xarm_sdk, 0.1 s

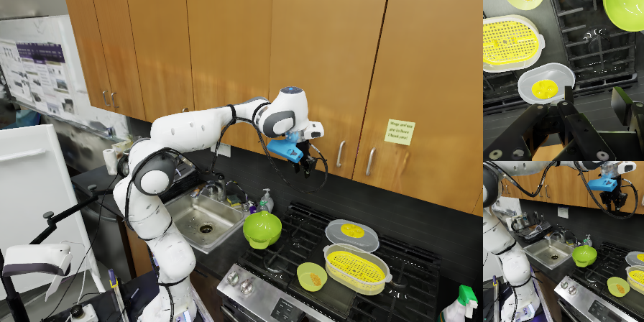R 515 -102 665, 31 4 -95, -5 100 2, 45. Camera -210 -722 1145, 52 74 -42, 82 -58 0
arm.set_servo_cartesian([515.4, -102.2, 665.3, 178.7, 18.0, -177.4])
arm.set_gripper_position(436)

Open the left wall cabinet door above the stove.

arm.set_servo_cartesian([555.1, -148.0, 721.2, 179.4, 20.1, -175.2])
arm.set_gripper_position(429)
